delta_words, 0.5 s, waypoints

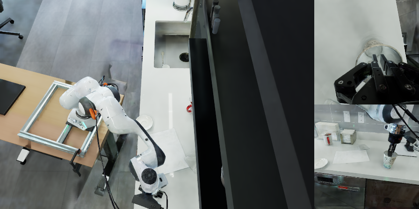R -34 1484 368, 0 100 0, -93 0 36, 14. Camera 1570, 0 84 54, 100 0 0

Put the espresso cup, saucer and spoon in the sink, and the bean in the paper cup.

R left 4 up 72 away 32 tipaway 4 cw 6 open 7
